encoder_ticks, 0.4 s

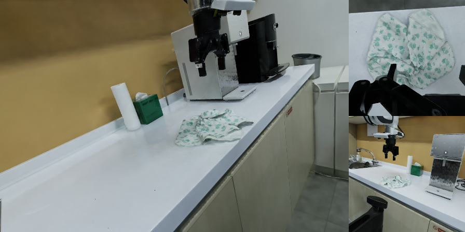R joints 1 -4 -4 -128 4 127 -3, 526 -22 194, 5 4 -100, 6 100 4, 83. Camera 193 439 276, 74 -60 -31, -67 -69 -25
2060,2004,1998,595,2092,3494,2018,83

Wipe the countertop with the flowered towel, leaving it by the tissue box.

2065,2211,2005,675,2083,3593,1985,83
